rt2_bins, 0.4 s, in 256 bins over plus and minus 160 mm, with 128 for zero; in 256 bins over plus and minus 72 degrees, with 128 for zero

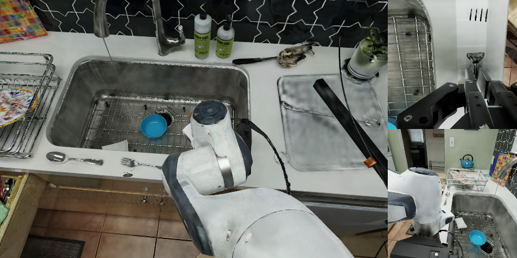R 287 -233 258, -7 -5 -100, -66 75 0, 12. Camera 134 -13 1012, 36 -32 -88, -67 -74 0

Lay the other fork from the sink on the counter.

0 128 128 129 128 128 128 255
